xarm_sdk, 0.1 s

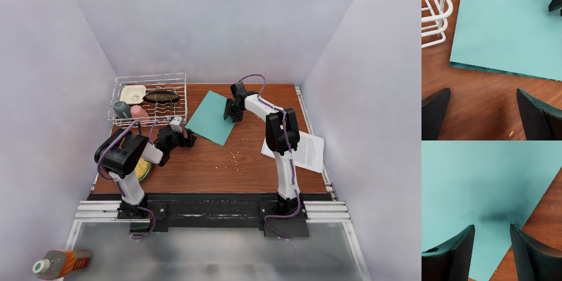R 483 -96 30, 38 20 -90, -10 -96 -26, 45. L 372 130 30, 80 -45 -40, -38 -89 26, 85. Camera -110 11 854, 48 0 -88, 0 -100 0
right.set_servo_cartesian([483.0, -96.4, 30.3, -164.0, -20.5, -11.5])
right.set_gripper_position(443)
left.set_servo_cartesian([372.2, 129.8, 29.9, 146.8, -61.8, 6.9])
left.set_gripper_position(841)

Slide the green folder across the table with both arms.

right.set_servo_cartesian([512.8, -96.5, 30.9, -161.2, -26.2, -13.2])
right.set_gripper_position(442)
left.set_servo_cartesian([395.6, 134.7, 53.7, 139.7, -67.3, 16.1])
left.set_gripper_position(844)
